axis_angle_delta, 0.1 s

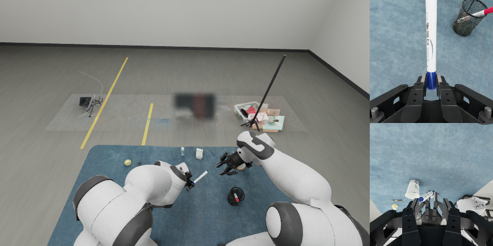R 390 -168 249, -17 64 -75, -97 -25 0, 40. L 341 -3 137, 13 -58 -80, -90 -42 15, 15. Camera -81 51 1124, 69 1 -72, 5 -100 3

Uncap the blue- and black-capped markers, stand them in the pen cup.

right position: 0.5 0.6 -0.1; rotation: 0.87 0.20 0.45 3.3; gripper: 4.0
left position: 1.3 -1.6 -0.4; rotation: -0.22 -0.78 -0.59 7.7; gripper: 0.0
